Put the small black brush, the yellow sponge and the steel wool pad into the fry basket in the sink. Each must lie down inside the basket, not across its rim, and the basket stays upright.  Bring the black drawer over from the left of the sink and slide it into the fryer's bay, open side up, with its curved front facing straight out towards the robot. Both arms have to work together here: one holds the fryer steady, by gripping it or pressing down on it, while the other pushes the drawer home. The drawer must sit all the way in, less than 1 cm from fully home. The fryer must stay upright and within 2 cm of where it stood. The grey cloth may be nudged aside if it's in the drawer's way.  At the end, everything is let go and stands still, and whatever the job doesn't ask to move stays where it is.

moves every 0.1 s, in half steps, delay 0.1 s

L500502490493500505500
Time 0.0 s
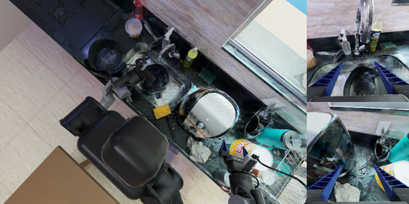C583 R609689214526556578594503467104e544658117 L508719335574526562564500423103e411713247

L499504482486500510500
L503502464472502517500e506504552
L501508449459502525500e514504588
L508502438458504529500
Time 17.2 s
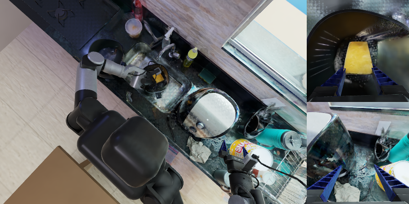C583 R609689214526556578594503467104e544658117 L507776324540589523552499414068e426676315

L487520495496500509490
L487520495496500509490
L487520495496500511490
L490514498497500507490
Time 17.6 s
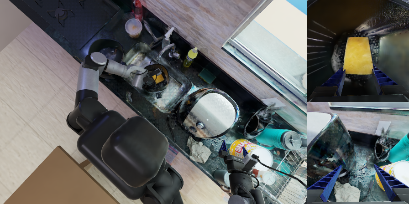C583 R609689214526556578594503467104e544658117 L505780323535592519552498414067e429676315

L490514498497502507490
L490516498497502507490
L490518498497500507490
L491516496497500507490
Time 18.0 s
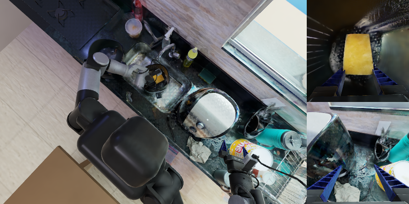C583 R609689214526556578594503467104e544658117 L504783322530594516551498414068e432677315

L494508499499500506517
L496504499502500502517
L496502499500500502512
L494502497
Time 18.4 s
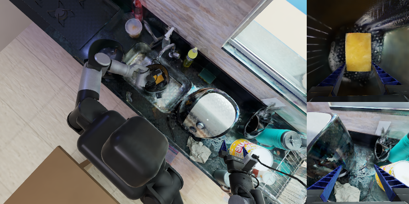C583 R609689214526556578594503467104e544658117 L504784322527595515552499414082e434677314

hold
hold
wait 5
L502488502505508495500
L503476505510516490500
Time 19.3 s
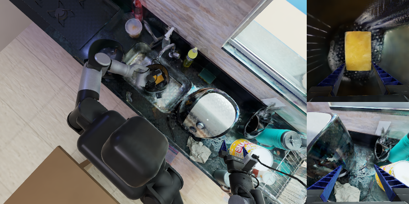C583 R609689214526556578594503467104e544658117 L503784322528595515550499414083e433676315

L510450502515530485500
L514426499517544483500
L521412486515554487486
L525406474512558492486
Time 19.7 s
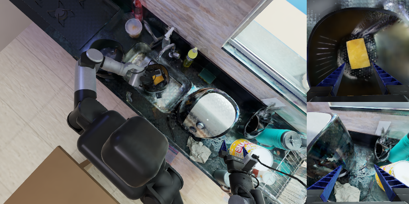C583 R609689214526556578594503467104e544658117 L505772323541590517527506404081e426669317

L529408455511558498480
L530414440510558502487
L527424413507560505482
L525428401509558508487e528472505
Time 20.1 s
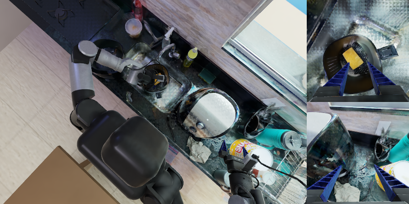C583 R609689214526556578594503467104e544658117 L510754312546589504483513402057e426656320

L526440383507554507484e542492504
L530448371505552507490
L527462367507550507492
L527468367507546505500
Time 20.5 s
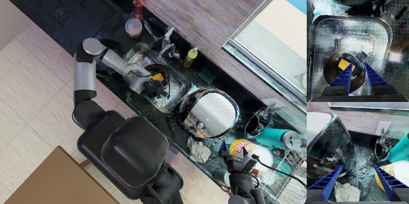C583 R609689214526556578594503467104e544658117 L515743288538592492446515417038e436653320

L526478364505542505500
L528486365505540505500e608526467
L530492365505538505500e614532454
L537494367503536505500
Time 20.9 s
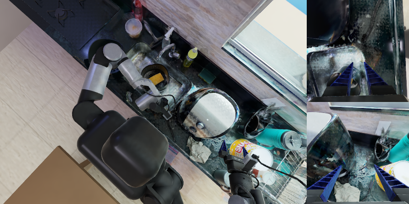C583 R609689214526556578594503467104e544658117 L520740260530594486423516439036e458656315

L545498372501534504500
L552502376501532504500
L557504395501528504500
L561504414501524504500
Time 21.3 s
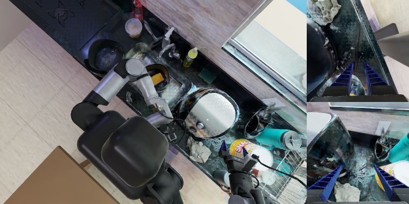C583 R609689214526556578594503467104e544658117 L528740233522596480409513461036e481660300

L547504446499514504500e541514443
L533502466498506502500e523512464
L515502487
L505498493
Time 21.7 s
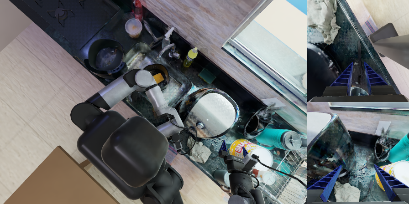C583 R609689214526556578594503467104e544658117 L536741223517596479405510470036e489662289

L503496496
L503496496
L503498496
L503498496
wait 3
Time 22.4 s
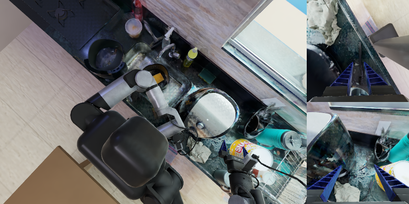C583 R609689214526556578594503467104e544658117 L536741223517596478405510470036e490661289

hold
L496518497500502500495
L494536497500502500495
L492540500502502502490
L496530501502500500492
L500516502500500500472
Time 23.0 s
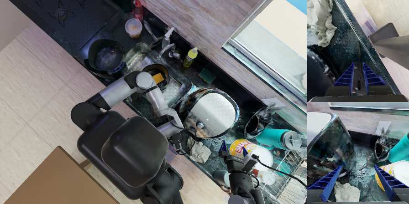C583 R609689214526556578594503467104e544658117 L536746222517596478405511471027e490664288

L498508502500500502475
L498504502500500500489
L498502502502500500491
L498502502502500500491
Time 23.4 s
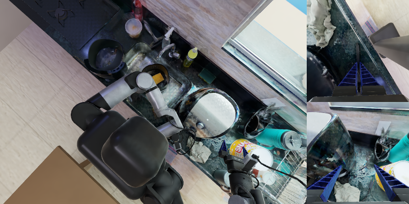C583 R609689214526556578594503467104e544658117 L536748222517596478405511471010e489665288

L497504504502500500491
L495482507
L490462510
L495448507
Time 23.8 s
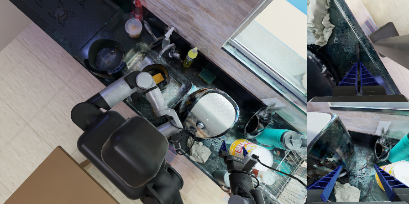C583 R609689214526556578594503467104e544658117 L535746223517596479405510471010e489664288

L495448505
L497468504
L502488500
hold
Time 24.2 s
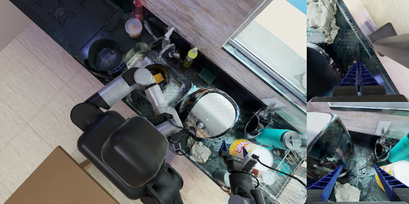C583 R609689214526556578594503467104e544658117 L534738224517596478405510471010e489660291

hold
L488500518500496498491
L477502536501494496491
L454508573501490494491
L437508598499484494491
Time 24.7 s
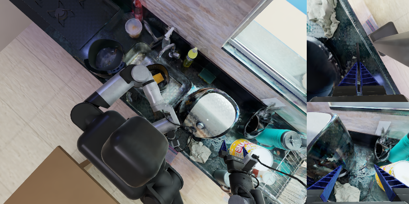C583 R609689214526556578594503467104e544658117 L531738230520596480406513467010e483659297

L434508614499482494491
L442504615497482493491
L451502621495480493491e363502568
L456502624495478493491e358498551
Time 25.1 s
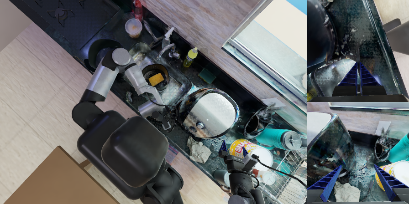C583 R609689214526556578594503467104e544658117 L519740255528594483412517455010e461658313

L466504624493476493491
L474504627493476493491
L481510633495472493491
L489514634496472491491
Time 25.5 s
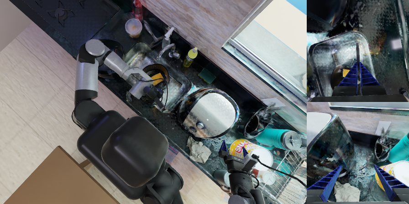C583 R609689214526556578594503467104e544658117 L512741281535592484422519440009e435655320

L495528633494470491491
L499540634493468493491
L504566619497470495491e485542493
L509588605499470496491e504562491
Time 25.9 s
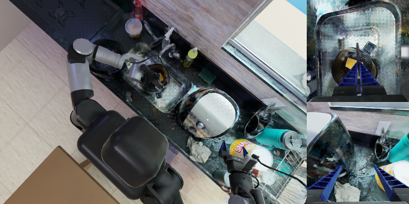C583 R609689214526556578594503467104e544658117 L511746305543589487435520426009e424654320

L508608565496478501491
L506618542499484506491
L503596517499490504491
L499568508499494504491
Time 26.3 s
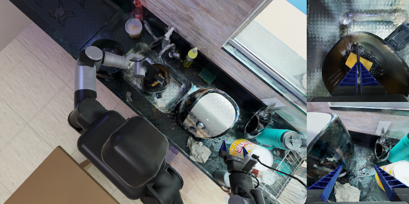C583 R609689214526556578594503467104e544658117 L513769320544589493449519416009e429668318

L501542504
L502528500
L500514500502500500521
L500504498500500500521
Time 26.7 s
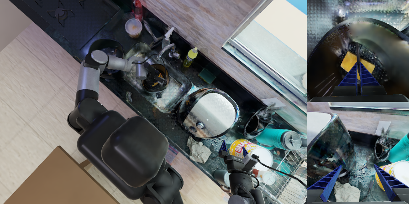C583 R609689214526556578594503467104e544658117 L513777321543590494450518415011e432674316

L501500496500502498516e494508497
Le494508497
hold
hold
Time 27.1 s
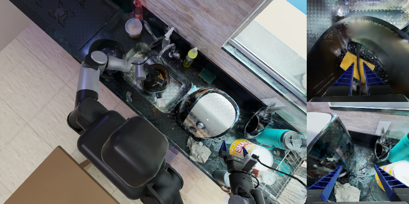C583 R609689214526556578594503467104e544658117 L513778321543590494450519416029e431675316

hold
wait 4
L498480500500504500500
L496462497502508498500
L481426490504520499505
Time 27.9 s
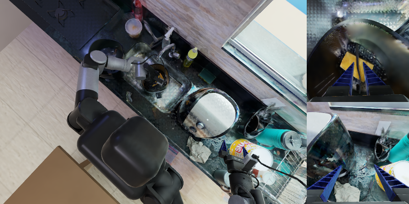C583 R609689214526556578594503467104e544658117 L513775320543590493448519417029e429672316

L464402473504530501505
L450396462503534505512
L438406450502536511510
L427414443502536513513
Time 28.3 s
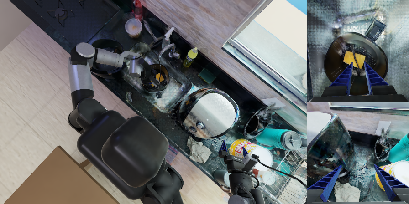C583 R609689214526556578594503467104e544658117 L503757314538591487431519431040e421659319

L424420441502536513509
L418430438503536515509
L417436433503538515505
L412452426502538513500e455466481
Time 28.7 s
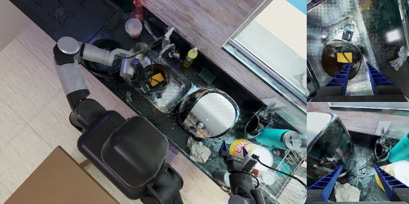C583 R609689214526556578594503467104e544658117 L486741302523595480413511452053e411646318

L409468424502536511500e453472479
L420496428502530509500
L437516437501524504500
L454520455499514504500
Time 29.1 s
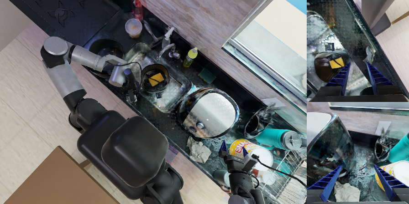C583 R609689214526556578594503467104e544658117 L469737288512597478403506475054e404641314

L473516472500506502500
L488508488
L495502493
hold
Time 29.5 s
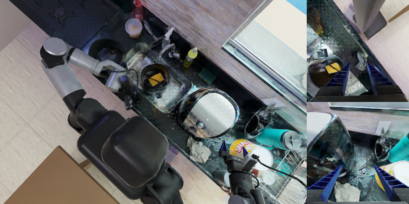C583 R609689214526556578594503467104e544658117 L464740283509597478402505480054e402642314

hold
L497524495500504500495
L496546491500506500495
L494544489498502502483
L497534495498500502486
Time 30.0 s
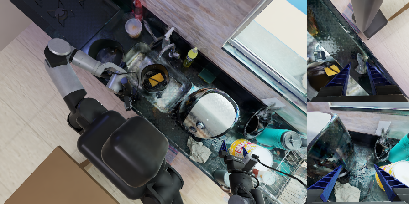C583 R609689214526556578594503467104e544658117 L464745282509597478402505483047e403645314

L500518500500500500460
L500506500500500500463
L502500500500498500477
L502498498498498500480
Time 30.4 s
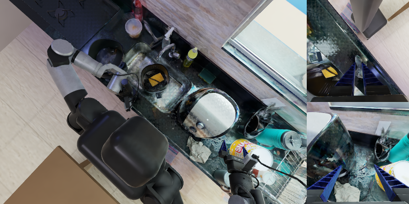C583 R609689214526556578594503467104e544658117 L463748281508597478402504483021e404647315

L502498500500500500480
L502498502500500498480
L506480503
L507460507
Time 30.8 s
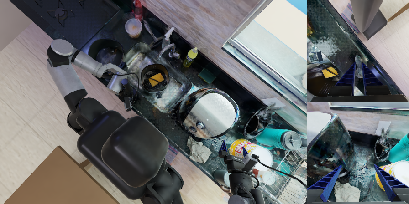C583 R609689214526556578594503467104e544658117 L463747281509597477402504482021e404646315

L510450512
L508450512
L507472507
L505492505
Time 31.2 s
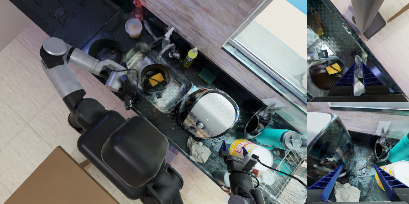C583 R609689214526556578594503467104e544658117 L464739282509597476402504482021e402641314

hold
hold
L516500513500494500490
L530502524500488500490
L564508549500470498490
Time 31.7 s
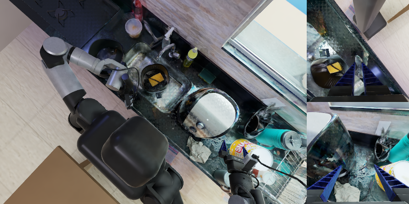C583 R609689214526556578594503467104e544658117 L466738283509597477402505481021e403641314

L589514568499456496490
L596520575499450494490
L592524572499446494490
L583532567500444492490
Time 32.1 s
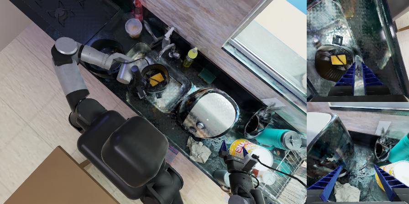C583 R609689214526556578594503467104e544658117 L484741297519596481414507450021e412648318

L577536565500444492490
L564548559499446494490
L558556558500446492490e527562497
L545570551497446493490e524570492
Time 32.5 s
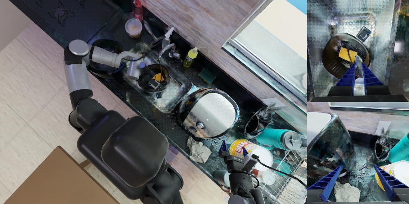C583 R609689214526556578594503467104e544658117 L500750310530595491442511419021e420657319

L539578550497444493490
L527590540496448499490
L517598528493452503490
L505580515493468503490
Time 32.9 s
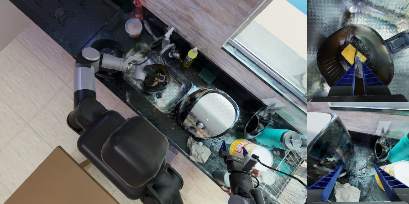C583 R609689214526556578594503467104e544658117 L508767319535594502478510403021e426671317

L497556507498484502490
L497536506500492502490
L498528498
L500514500500500500522
